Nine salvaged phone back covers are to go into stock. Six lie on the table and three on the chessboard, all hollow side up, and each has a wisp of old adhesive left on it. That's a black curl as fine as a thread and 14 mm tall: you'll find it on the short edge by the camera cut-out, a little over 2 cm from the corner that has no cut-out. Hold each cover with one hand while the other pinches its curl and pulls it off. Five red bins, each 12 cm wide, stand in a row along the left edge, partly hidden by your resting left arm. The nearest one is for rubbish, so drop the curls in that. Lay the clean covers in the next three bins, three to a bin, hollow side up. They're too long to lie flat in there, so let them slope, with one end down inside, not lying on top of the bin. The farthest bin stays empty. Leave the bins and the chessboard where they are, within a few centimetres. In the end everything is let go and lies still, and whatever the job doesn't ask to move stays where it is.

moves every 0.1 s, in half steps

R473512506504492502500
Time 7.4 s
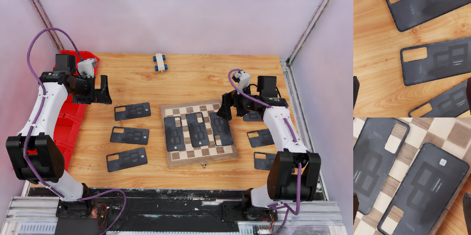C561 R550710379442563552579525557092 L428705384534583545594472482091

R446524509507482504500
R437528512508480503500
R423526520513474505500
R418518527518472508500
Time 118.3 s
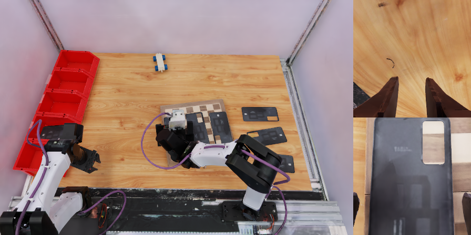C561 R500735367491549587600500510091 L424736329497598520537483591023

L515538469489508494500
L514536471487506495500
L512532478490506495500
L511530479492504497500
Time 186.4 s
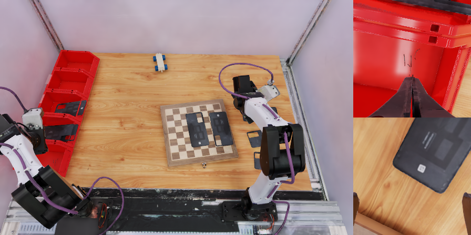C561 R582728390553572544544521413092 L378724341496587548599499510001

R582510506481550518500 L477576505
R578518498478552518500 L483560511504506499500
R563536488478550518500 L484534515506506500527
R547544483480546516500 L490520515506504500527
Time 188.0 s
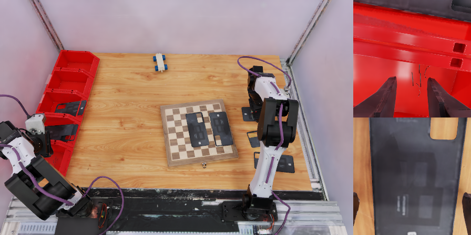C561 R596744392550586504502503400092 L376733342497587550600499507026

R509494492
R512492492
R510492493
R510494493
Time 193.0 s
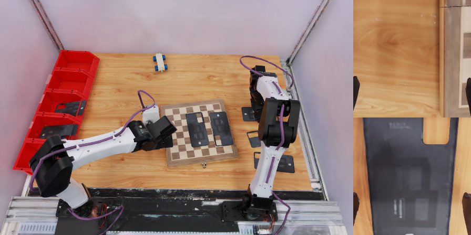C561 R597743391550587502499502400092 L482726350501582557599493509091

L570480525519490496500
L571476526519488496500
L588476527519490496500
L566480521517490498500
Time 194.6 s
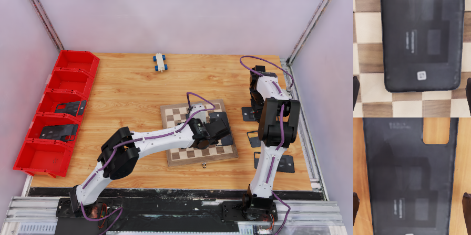C561 R597743391550587502499502400092 L524733356500579561599491513091

L514504506507496510500
L510498505508496509500
L507496504508498509500
L506498503508498509500
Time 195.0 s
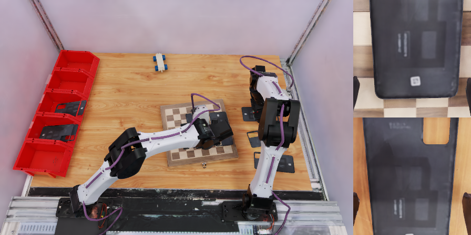C561 R597743391550587502499502400092 L525736356497580559599494513091

L506498503507498507500
L506500503507498507500
L504496502507498507500
L504490502508498506500
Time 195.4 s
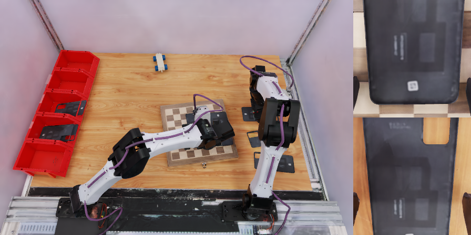C561 R597743391550587502499502400092 L526739356495581559599497513091

L503486503508498503500
L501484501508498503500
L501484501510498502500
L501484501510498502500
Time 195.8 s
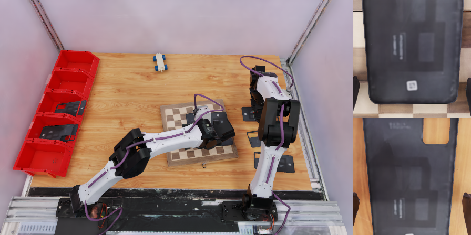C561 R597743391550587502499502400092 L526739356495581559599497513091

L500486503510498502500
L500486506507498502500
L498490507506498500500
L498494507
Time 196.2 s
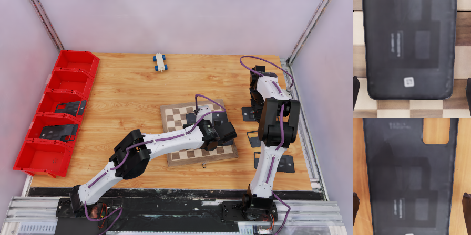C561 R597743391550587502499502400092 L527737356494579561599497513091

L496500504
L496502501
L497502500
L497504500
L497504500
L497504500
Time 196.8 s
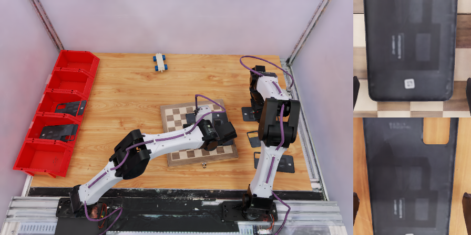C561 R597743391550587502499502400092 L527737356494578562599497514091

L497504500
hold
hold
L503496500
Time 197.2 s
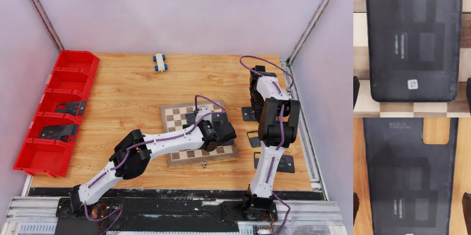C561 R597743391550587502499502400092 L526737356493578562599498514091

L501496501
L501496501
L501496501
L503496500
L501494499
L503496500
R506508500499502499500
R510514502497502500500 L503498500
R510518502 L503500500500500500500
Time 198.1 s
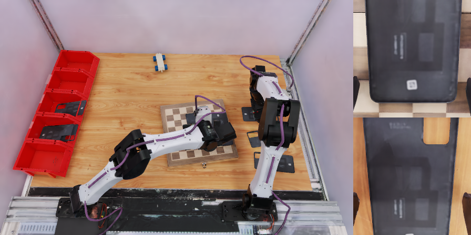C561 R597743391550587502499503400092 L526738356493578562599498514091

R510522502494502500500 L504500502
R506530497493502501500 L503502503
R503536494490502501500 L503504503
R500544489489500502500 L504504502
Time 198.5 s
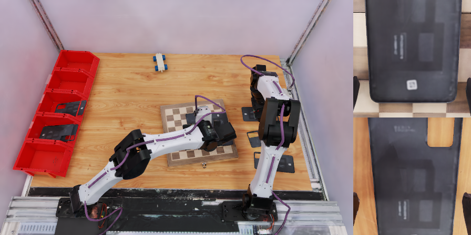C561 R598743392550587502499503400092 L526738356493578562599498514091

R499546487487500504500 L504506502499500501500
R499544487487500504500 L504508502
R498542486487500504500 L504508502
R499540487489502505500 L503516497498500504500
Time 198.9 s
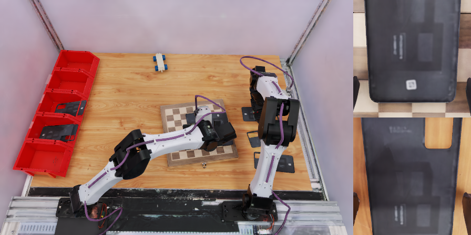C561 R598745391550587500499501400092 L526737356493578562599498514091

R499534490490502504500 L500524494496500507500
R499532490493500504500 L497532494494500508500
R497530491493500504500 L493538493493500510500
R499530493493500504500 L490540490491500511500
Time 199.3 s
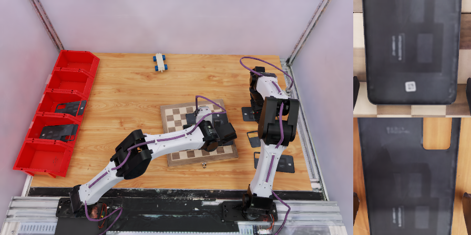C561 R598746391549587499498500400092 L526739356493579561599499514091

R499528490493500504500 L489538488490502510500
R497524491493500504471 L490534490491502508471
R497524491493500504471 L490534490491502508471
R497524491494500503479 L493534487491500508478
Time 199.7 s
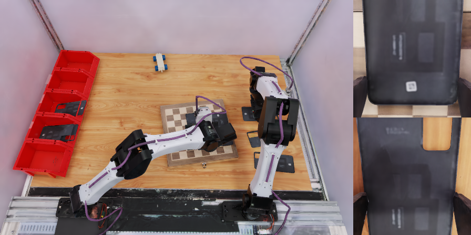C561 R598747391549587499498500400076 L526739356492579561599499513075

R496524490494500503488 L492534488491500508488
R498524489494500503488 L492534488491500508488
R496524487491500503488 L493534490491500508488
R498506489496500501490 L495516491494500505490
R499490490499500501490 L496500493497500503490
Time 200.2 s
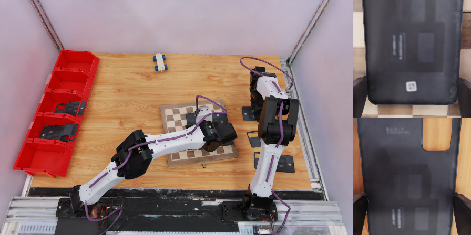C561 R598747391549587499498500400076 L526739356492579561599500513075

R500456494504500499490 L499470499502500496490
R503422497510500496490 L501440501505498490490
R503424497510500496490 L500440503503498492490
R503426500511500498490 L501442501503498492490
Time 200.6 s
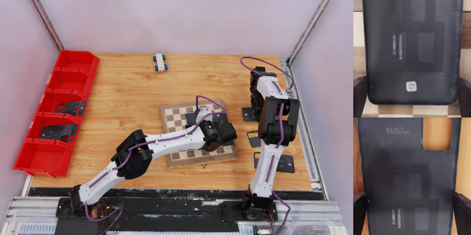C561 R598745390549587497498498400076 L526739356491579560599500514075

R504430507513498496490 L503442503505498490490
R502438511513498496490 L505444506506498489490
R502442511513498496490 L507446507506498489490
R502442514516498496490 L507446507506498489490
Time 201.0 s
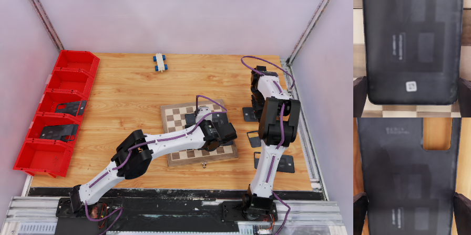C561 R598743389549587498498498400076 L525738356491580560599501513075

R502444514516500496490 L508446506506498489490
R501456513513500496490 L508452506506498489490
R503478509506500497490 L507464504506500492490
L501488504
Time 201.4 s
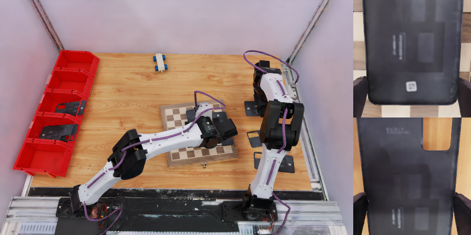C561 R598735392550586505499506400076 L527730356495579562599495514075

R502514496 L500506503
R500514494 L498516504
R500514497 L499518501
R502514496 L500516503
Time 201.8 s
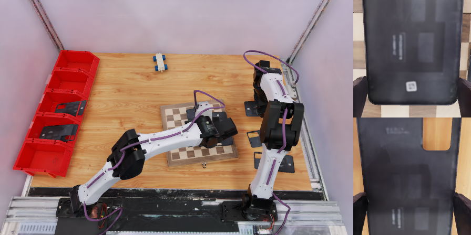C561 R598735391550587504499505400076 L527729356496579562599494514075

R503514497 L499516501
R503514497 L497516503
R503512497 L497516503
R503510497 L496516501
